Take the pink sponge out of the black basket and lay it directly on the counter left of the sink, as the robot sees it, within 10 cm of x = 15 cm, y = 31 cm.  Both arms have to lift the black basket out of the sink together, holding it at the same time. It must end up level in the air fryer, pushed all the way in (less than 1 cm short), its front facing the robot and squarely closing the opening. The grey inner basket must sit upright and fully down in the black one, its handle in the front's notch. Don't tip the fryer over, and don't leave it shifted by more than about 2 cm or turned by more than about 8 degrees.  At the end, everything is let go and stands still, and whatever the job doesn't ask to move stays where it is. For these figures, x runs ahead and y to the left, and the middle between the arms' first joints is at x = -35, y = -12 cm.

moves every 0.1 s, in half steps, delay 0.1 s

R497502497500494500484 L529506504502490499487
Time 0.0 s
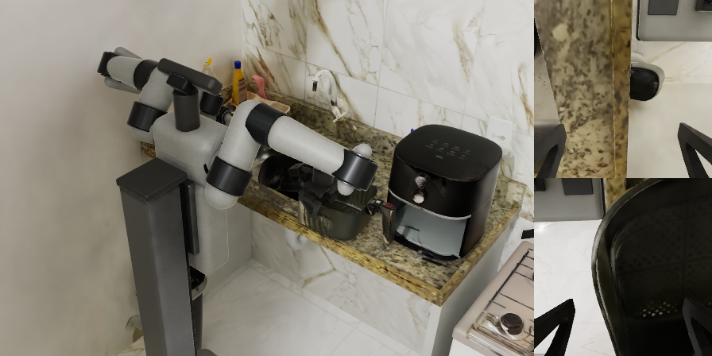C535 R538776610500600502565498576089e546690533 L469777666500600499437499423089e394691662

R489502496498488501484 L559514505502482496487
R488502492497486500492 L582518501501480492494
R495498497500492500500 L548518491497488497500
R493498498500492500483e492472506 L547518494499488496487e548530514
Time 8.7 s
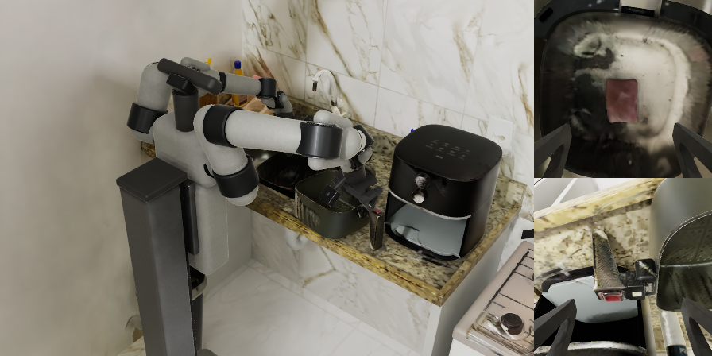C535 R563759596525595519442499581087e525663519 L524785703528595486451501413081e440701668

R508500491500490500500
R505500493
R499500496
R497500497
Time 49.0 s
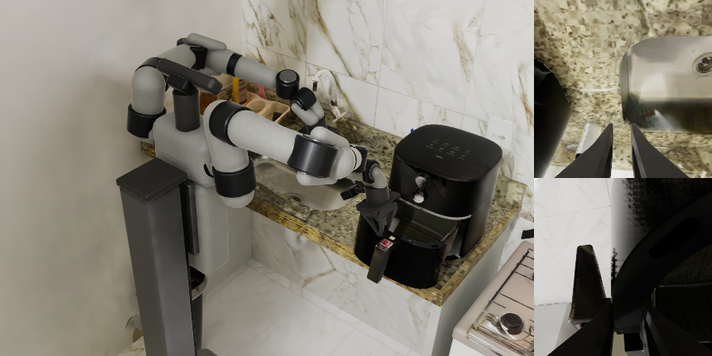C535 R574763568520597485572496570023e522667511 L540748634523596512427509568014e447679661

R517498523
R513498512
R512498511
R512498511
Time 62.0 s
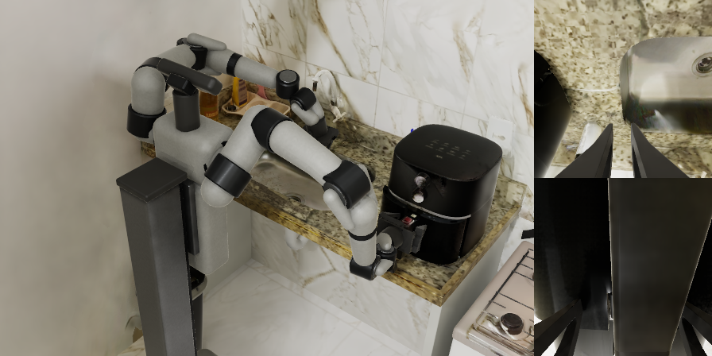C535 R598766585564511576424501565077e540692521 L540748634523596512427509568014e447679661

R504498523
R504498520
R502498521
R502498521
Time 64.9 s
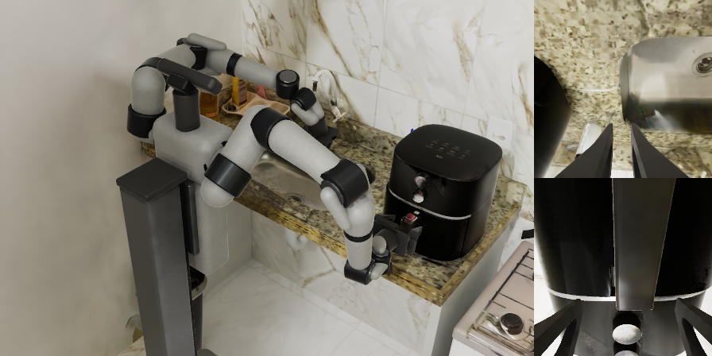C535 R592764580564510576423501564077e539689519 L540748634523597512427509568014e447679661

R484496469
R486494478
R482492479
R481490474
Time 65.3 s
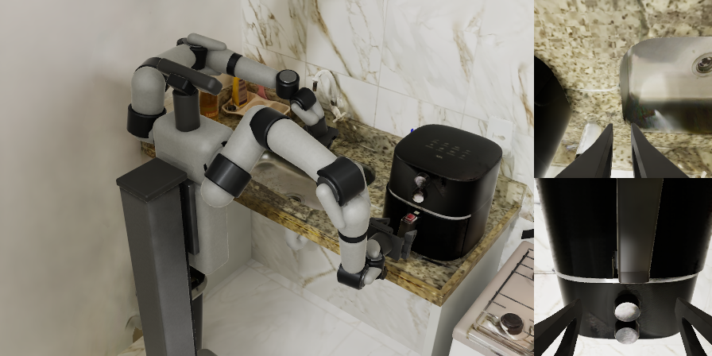C535 R588763575564509576424501565077e537687517 L540748634523597512427509568014e447679661

R489490478
R491490484
R490492488
R491494489
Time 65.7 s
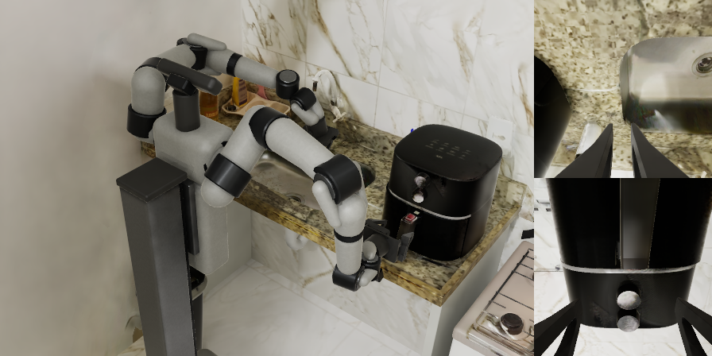C535 R585761571565510575424501565077e535684516 L540748634523597512427509568014e447679661

R492494491
R491494489
R491496489
R494498492
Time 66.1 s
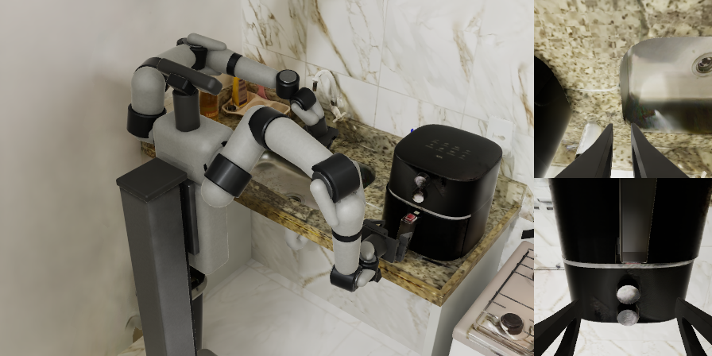C535 R584760569565510575424501565077e534683515 L540748634523597512427509568014e447679661

R495498497
R495500497
R497500497
hold
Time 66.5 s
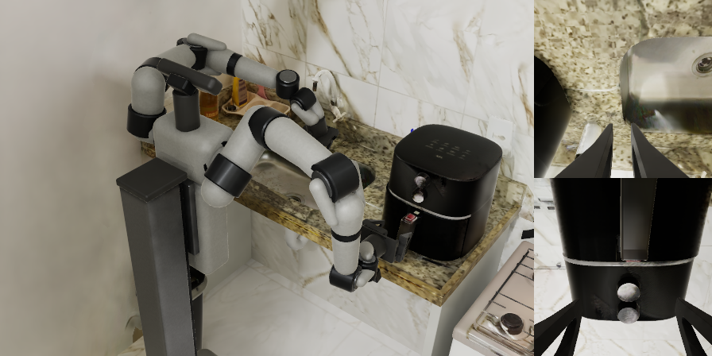C535 R584759569565510575424501565077e533683515 L540748634523596512427509568014e447679661

R497500497
R497500497
hold
hold
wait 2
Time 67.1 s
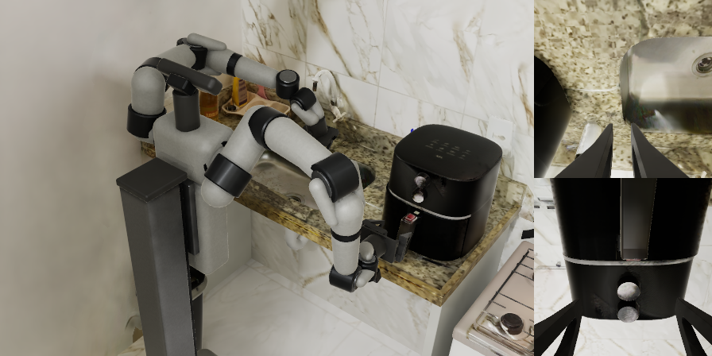C535 R583759568565510575424501565077e533682514 L540748634523596512427509568014e447679661

hold
hold
hold
hold
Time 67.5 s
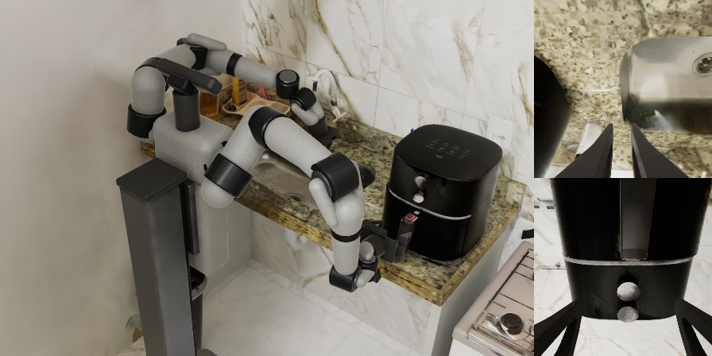C535 R583759568565510576424501565077e533682514 L540748634523596512427509568014e447679661

hold
hold
hold
hold
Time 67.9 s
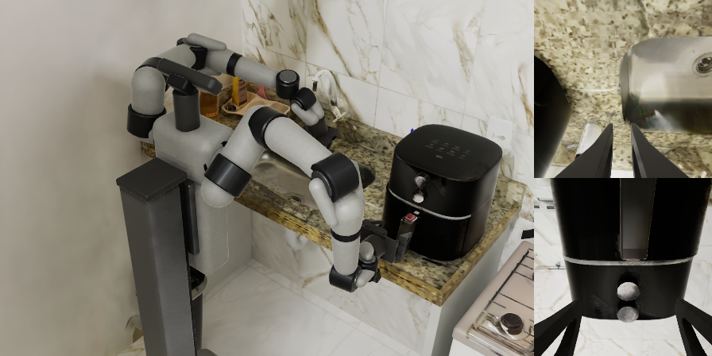C535 R583759568565510576424501565077e533682514 L540748634523596512427509568014e447679661

hold
hold
hold
hold
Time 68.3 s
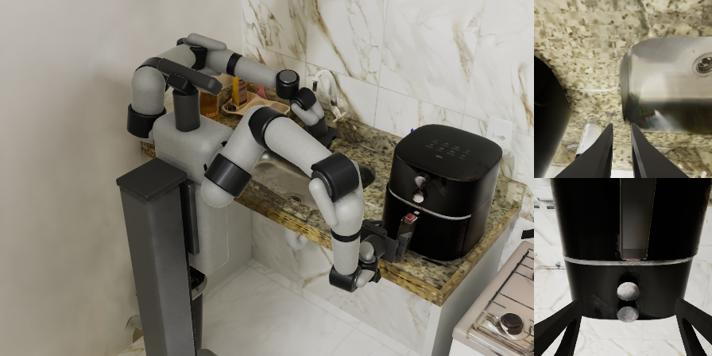C535 R583759568565510576424501565077e533682514 L540748634523596512427509568014e447679661

done
